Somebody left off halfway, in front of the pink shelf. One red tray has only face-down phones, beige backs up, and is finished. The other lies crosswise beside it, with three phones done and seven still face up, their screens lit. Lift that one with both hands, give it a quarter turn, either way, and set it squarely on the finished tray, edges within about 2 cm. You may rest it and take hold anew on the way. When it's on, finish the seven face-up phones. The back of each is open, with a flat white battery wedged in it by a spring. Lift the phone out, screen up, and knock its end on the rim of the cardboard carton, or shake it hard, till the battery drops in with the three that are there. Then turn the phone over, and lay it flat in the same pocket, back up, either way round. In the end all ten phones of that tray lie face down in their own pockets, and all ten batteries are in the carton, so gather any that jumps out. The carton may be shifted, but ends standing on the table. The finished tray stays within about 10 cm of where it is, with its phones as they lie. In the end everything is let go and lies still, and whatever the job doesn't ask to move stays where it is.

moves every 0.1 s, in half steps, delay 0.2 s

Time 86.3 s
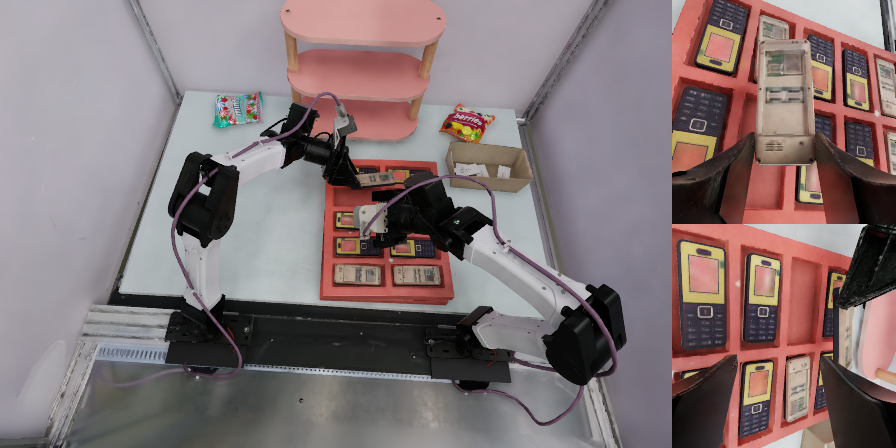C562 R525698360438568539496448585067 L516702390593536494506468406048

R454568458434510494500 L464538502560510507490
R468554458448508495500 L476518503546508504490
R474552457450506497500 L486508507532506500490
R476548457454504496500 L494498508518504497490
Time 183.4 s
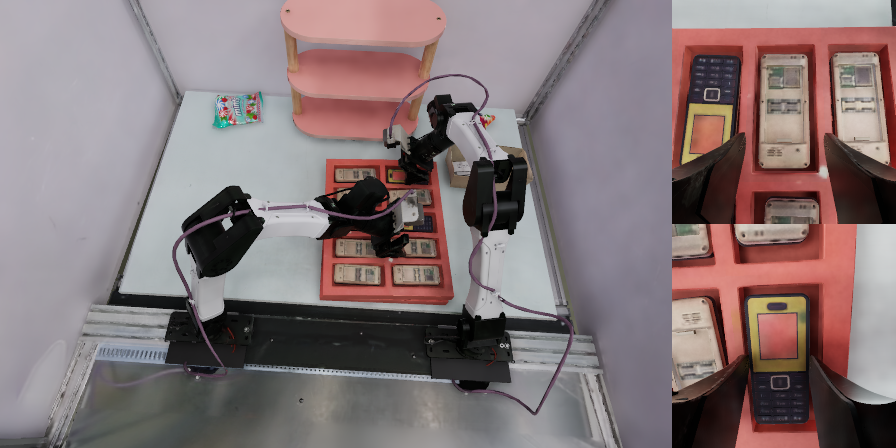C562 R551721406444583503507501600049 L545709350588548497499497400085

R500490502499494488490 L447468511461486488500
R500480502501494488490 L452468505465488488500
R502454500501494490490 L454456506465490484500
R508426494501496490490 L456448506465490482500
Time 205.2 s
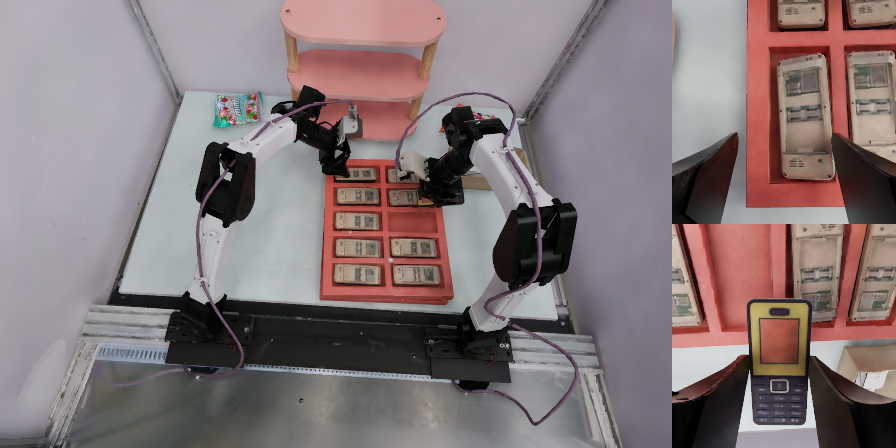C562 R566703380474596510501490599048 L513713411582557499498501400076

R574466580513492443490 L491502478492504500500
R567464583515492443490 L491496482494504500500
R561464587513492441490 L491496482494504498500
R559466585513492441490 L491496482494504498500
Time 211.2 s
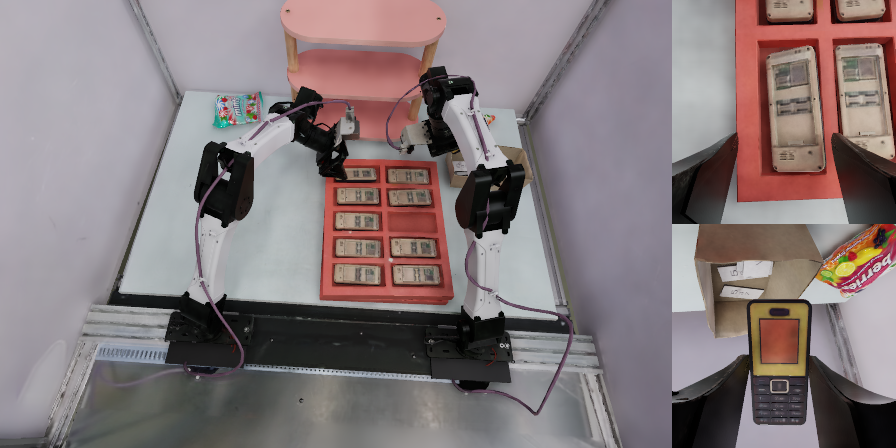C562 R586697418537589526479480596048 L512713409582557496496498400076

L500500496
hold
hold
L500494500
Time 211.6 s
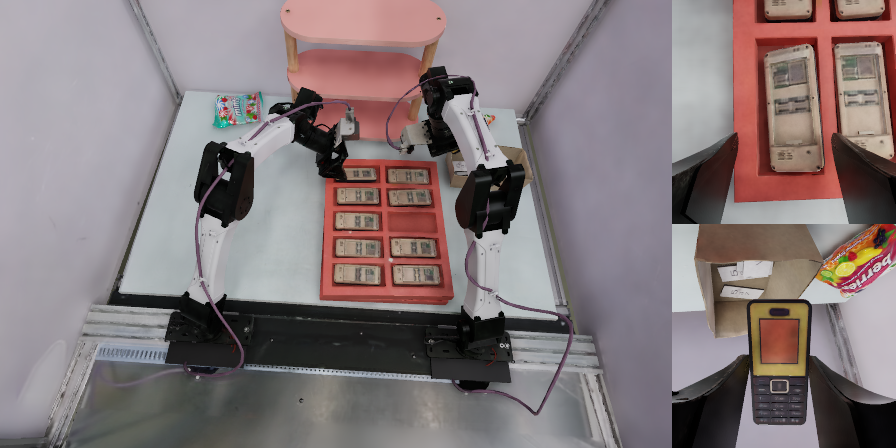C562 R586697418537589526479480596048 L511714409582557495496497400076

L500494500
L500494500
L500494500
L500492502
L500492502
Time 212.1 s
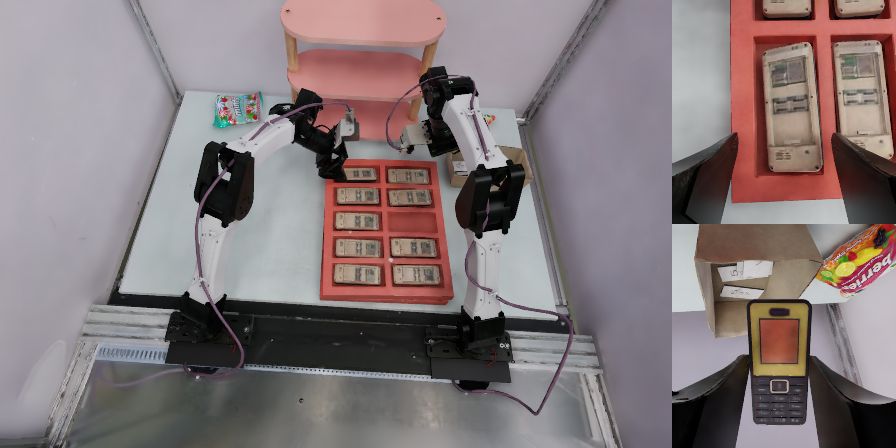C562 R586697418537589526479480596048 L511714408582557495496497400076

L500492502
L500476502504500498500
L500460502508500496500
L500444502512500493500
L500430502514500493500
L496446502510500495500
L492470500
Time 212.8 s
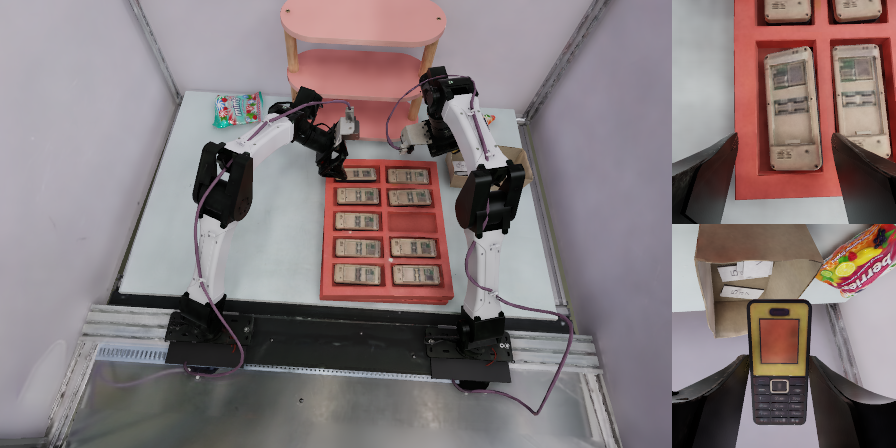C562 R586697418537589526479480596048 L511709409583556497496501400076

L496500500498500500500
L500516502
L500524500494500502500
L500530500494500502500
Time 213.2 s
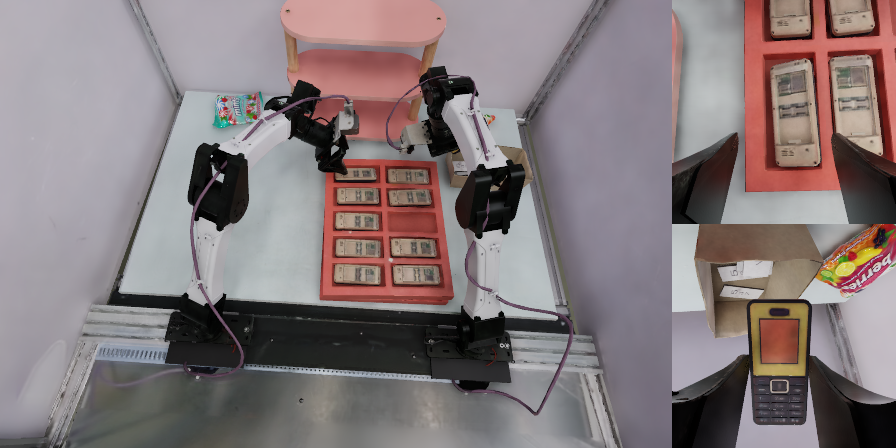C562 R586696418537589527479480596048 L511706409583555499496503400076

L500536500492500504500
L500542500490500505500
L500546500490500505500
L500552500488500505500
L500550500488500505500
L500546500490500505500
L500540500492500504500
L500534500492500504500
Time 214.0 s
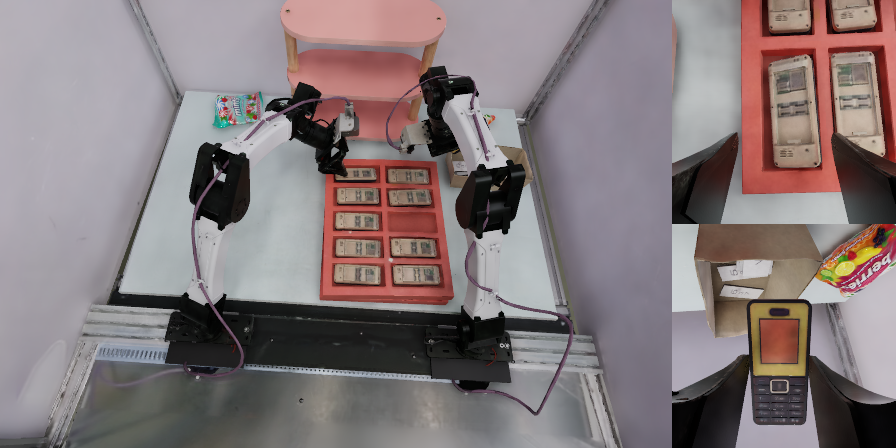C562 R586696418537589527479480596048 L511709409583556498496501400076

L500532500492500502500
L500532500492500502500
L500532500492500502500
L500528500494500502500
L500518500
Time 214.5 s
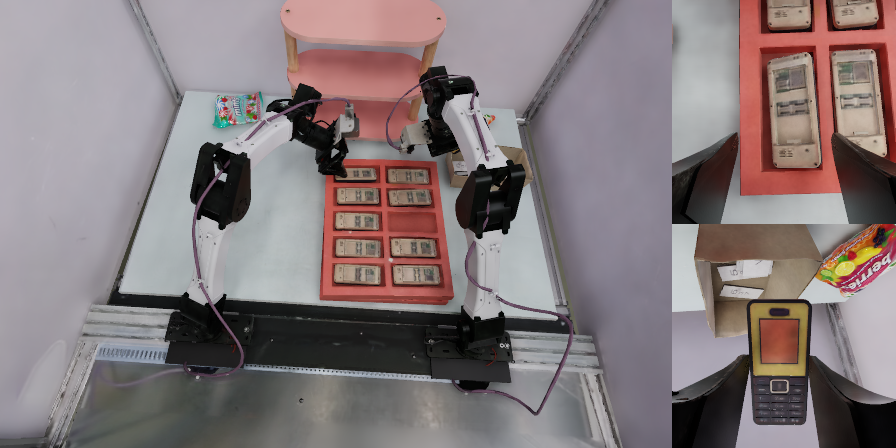C562 R586696418537589527479480596048 L511711409582557497496500400076

hold
L500494502
L500494500
L500494502
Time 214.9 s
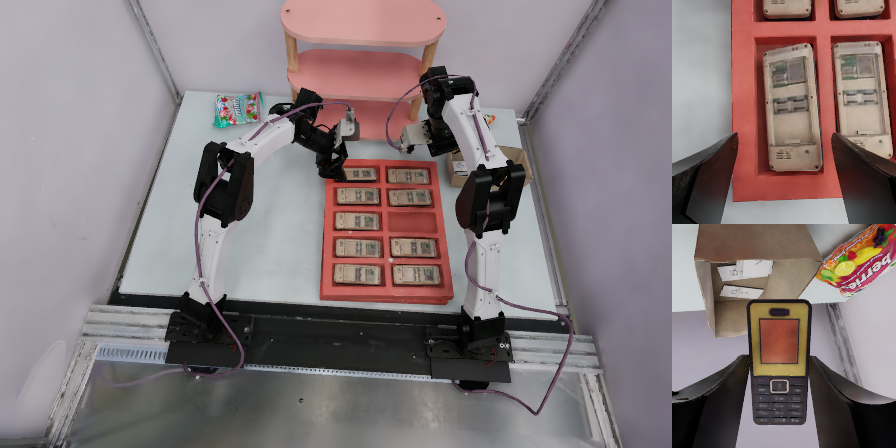C562 R586696418537589527479480596048 L511714409582557496496498400076

L500494502
L500494502
L500494500
L500494500
L500494502
L502494500
L500478502504500498500
L500464502506500496500
L502446502510500495500
L502430502514500493500
L496434502512500493500
L494442502510500495500
L498466502506502498500
L504488500
L504500498500502500500
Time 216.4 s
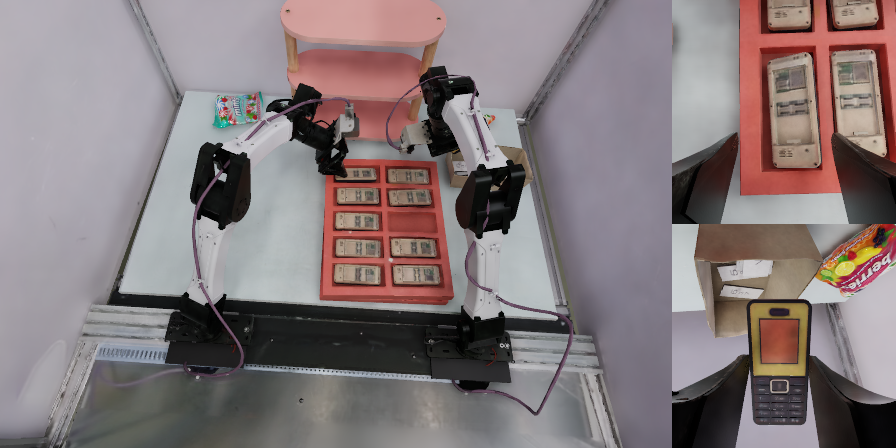C562 R586696418537589527479480596048 L511709409583556498496501400076

L502510498498502500500
L500516500496500502500
L500520500
L500526498494502502500
L500532498494502502500
L500532498492502502500
L500528498494502502500
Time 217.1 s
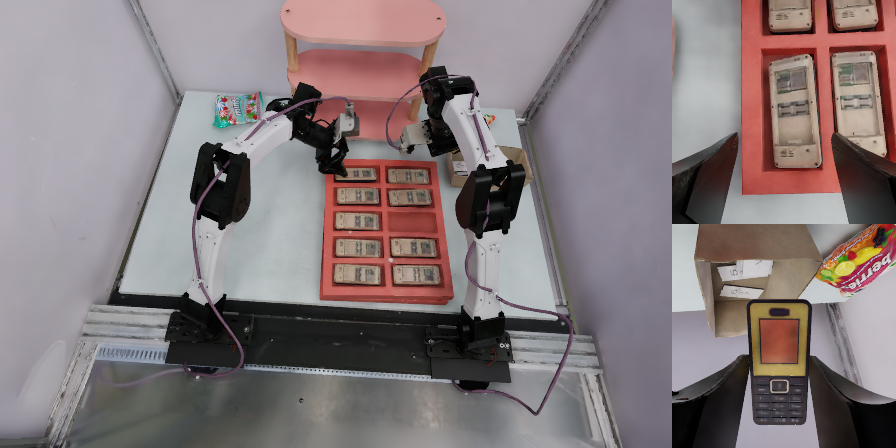C562 R586696418537589527479480596048 L512709409583556497496501400076

L500520498
L500514498
L500512498
L500512498
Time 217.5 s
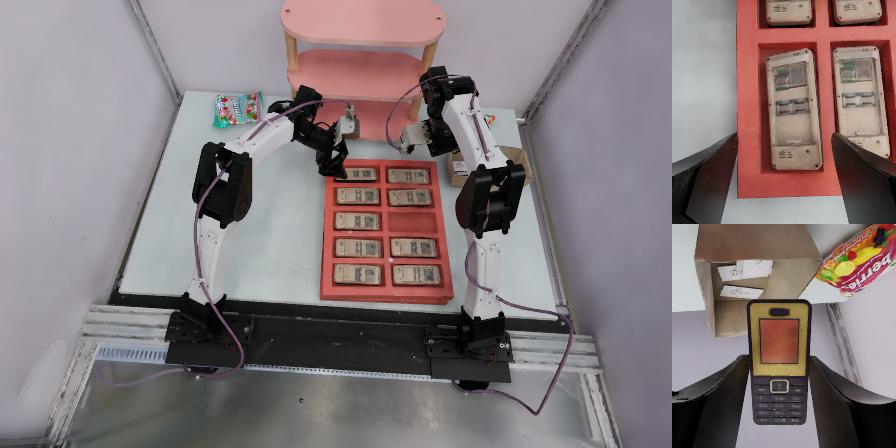C562 R586696418537589527479480596048 L511711409582557497496499400076

L500512498
L500508498
hold
hold
L502494500
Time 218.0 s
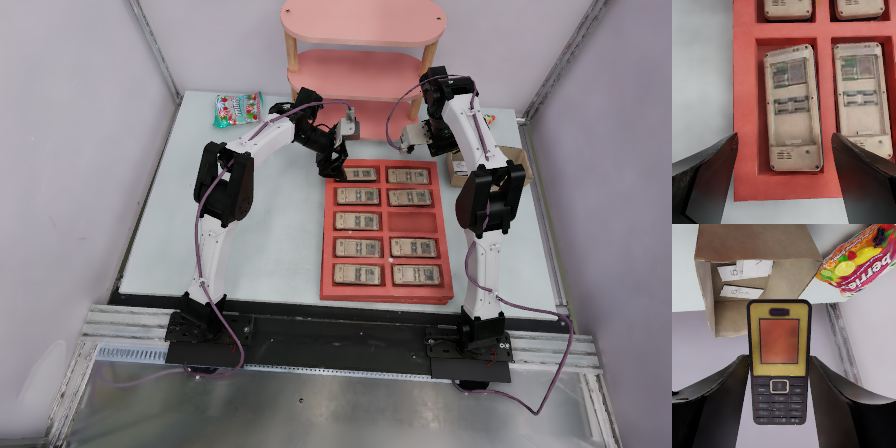C562 R586696418537589527479480596048 L511714409582557495496497400076

L502496500
hold
hold
hold
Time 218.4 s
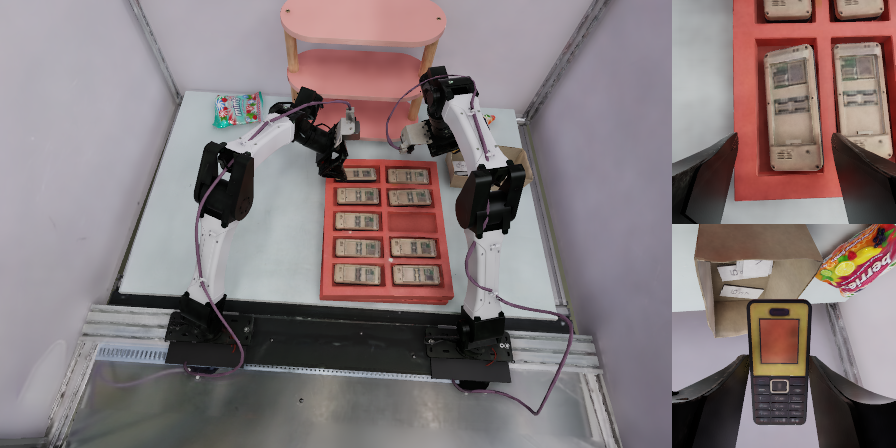C562 R586696418537589527479480596048 L511713409582557496496498400076

L500482500502500498500
L500468500506500498500
L500450502510498495500
L500434502514500493500
L496438502512498495500
L492444502510498495500
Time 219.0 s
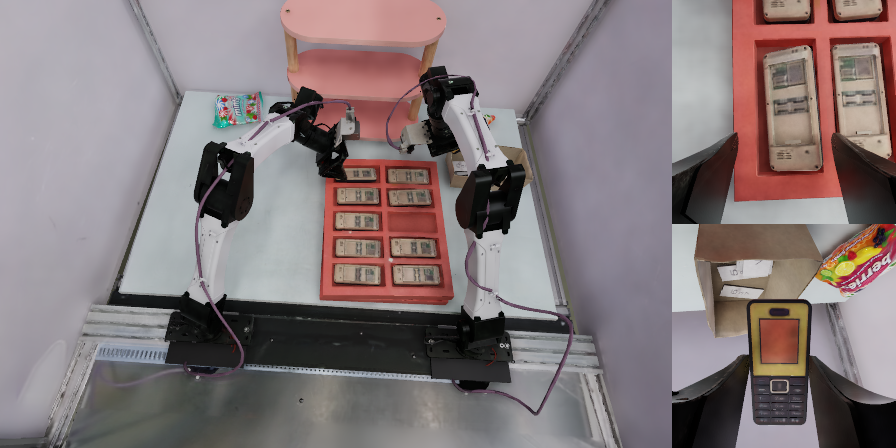C562 R586696418537589527479480596048 L512713409582557495496498400076

L498460500508500496500
L504476500506500498500
L506486498504500498500
L502492500502500500500
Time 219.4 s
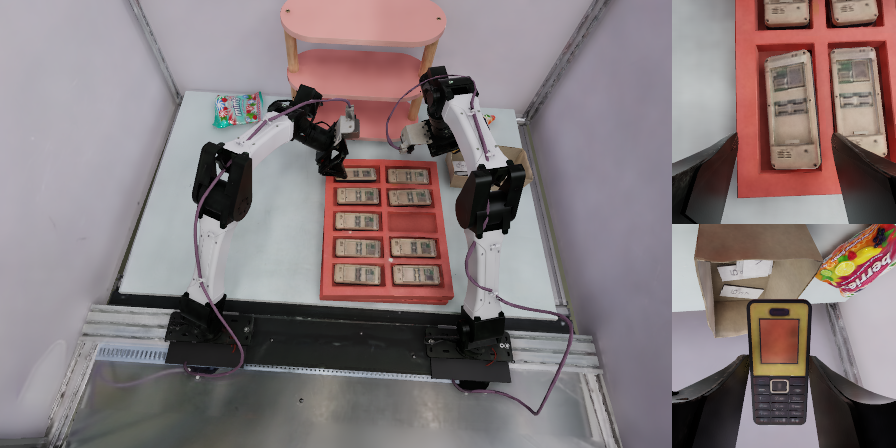C562 R586696418537589527479480596048 L512711408582557496496499400076

L500498502
L500504502500498500500
L500508502
L500514502498498502500
L500516502
L500518502
L500516502
L500512502
L500510502
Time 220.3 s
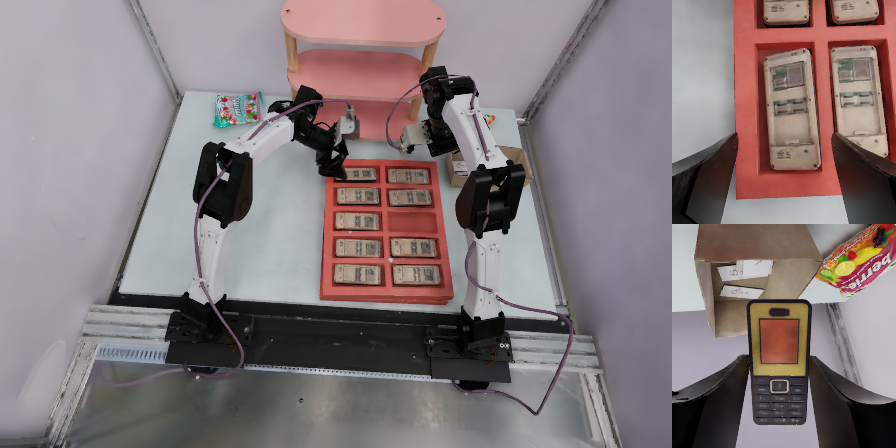C562 R586696418537589527479480596048 L511712408582557495496498400076

L500510502
L500510502
L500510502
L498510500
L498510498
L498508496
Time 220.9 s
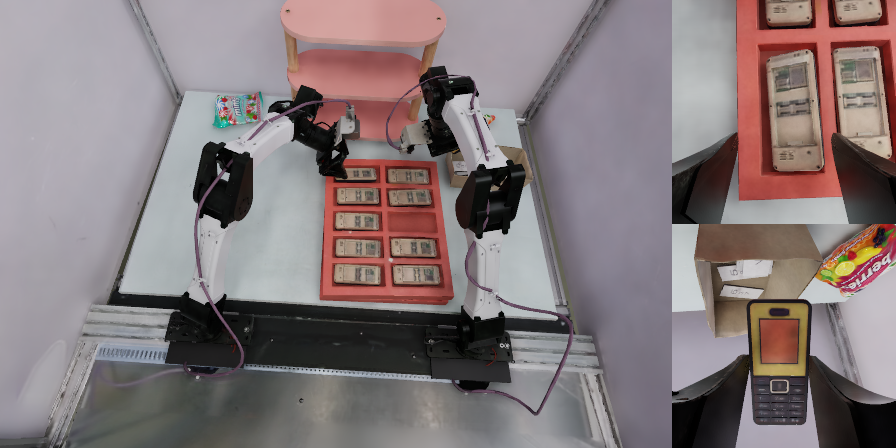C562 R586696418537589527479480596048 L512712409583556496496500400076

L498506498
hold
hold
hold
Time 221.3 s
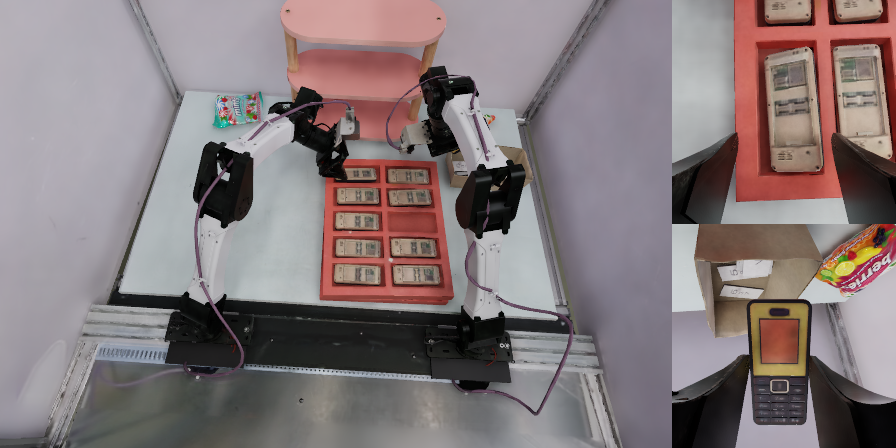C562 R586696418537589527479480596049 L512712409582557496496499400076

L498512500498500504500
L496520502496498504500
L496524500496500504500
L498522500496500504500
L498512500
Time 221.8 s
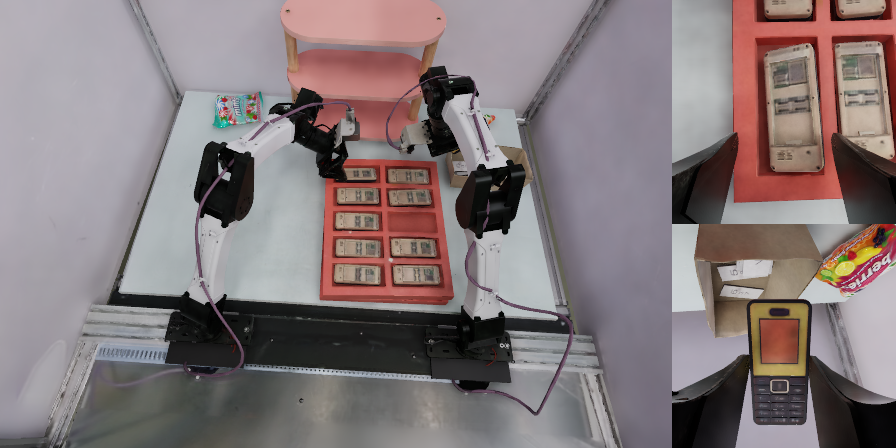C562 R586696418537589527479480596049 L511715409582558495496497400076

L498506500
hold
hold
L498498500500500500477
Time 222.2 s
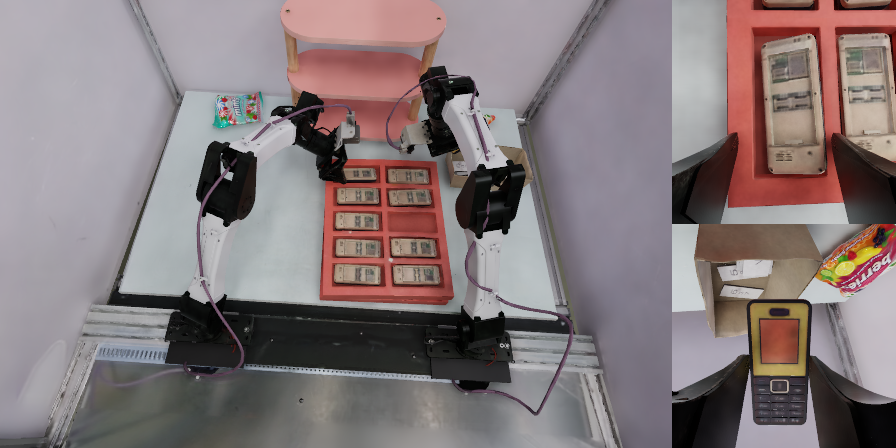C562 R586696418537589527479480596049 L511717409581558495497496400076

L498498500500500502477
L498498500500500500483
hold
hold
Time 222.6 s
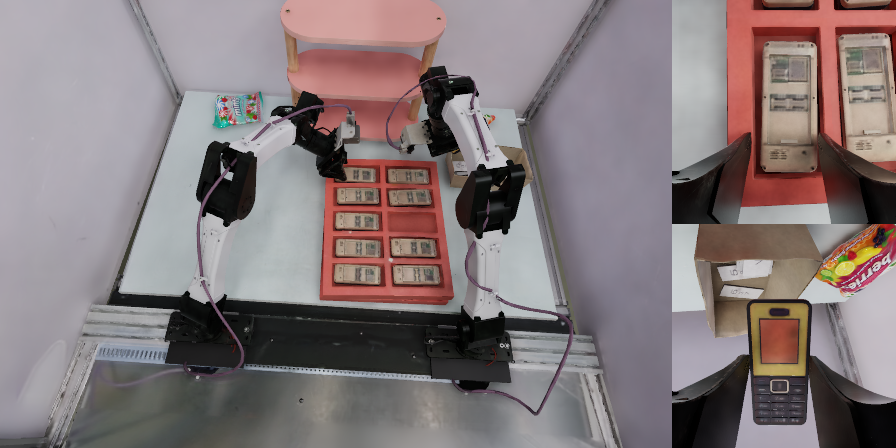C562 R586696418537589527479480596049 L511717409581559495497496400053

hold
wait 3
L500498500500500500517
L500498500500500500517
L500498500500500500513
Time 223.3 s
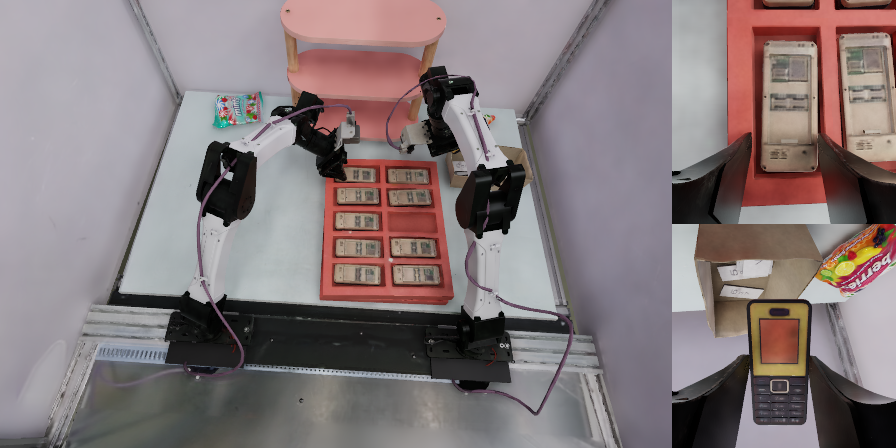C562 R586696418537589527479480596049 L511717409581559495497496400057

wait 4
L500484500502500500500
L500470502506500498500
L500472502
L500472502
L500472502
L500472502
L500472502
L500472502
L502474502
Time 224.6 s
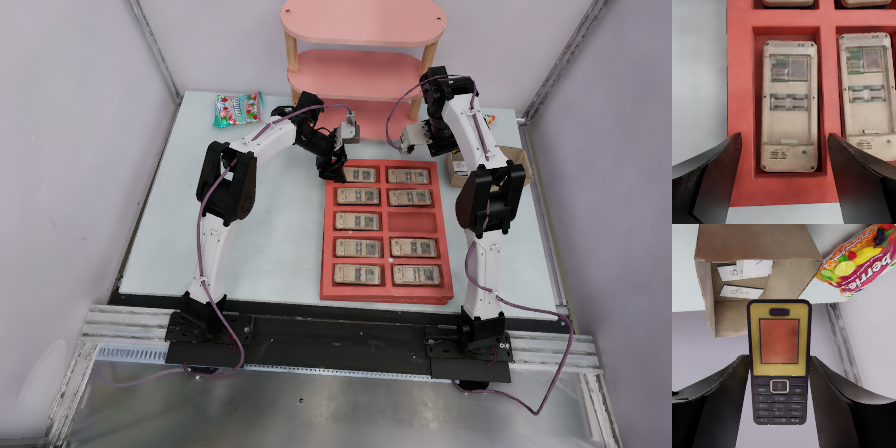C562 R586696418537589527479480596049 L511717409581559495497495400070

L502476504
L502484504
L502494504
L502502504
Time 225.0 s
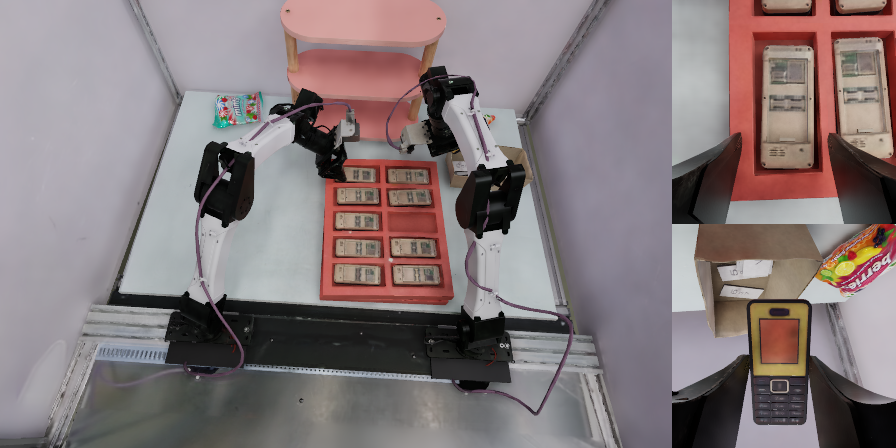C562 R586696418537589527479480596049 L511714408581558496497497400070

L502504504
L502504504
L502504504
L502504504
L502504504
L502504504
L502504502
L502506502
L500506502
L500506500
